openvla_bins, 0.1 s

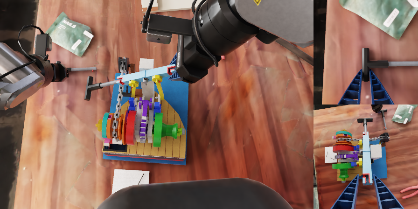R 37 -74 556, -41 30 86, 8 -93 36, 29. L -336 -99 851, -7 -12 99, 100 -5 6, 15. Camera 775, 0 -37 -93

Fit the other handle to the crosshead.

136 133 120 128 128 128 77 130 129 116 126 129 138 0
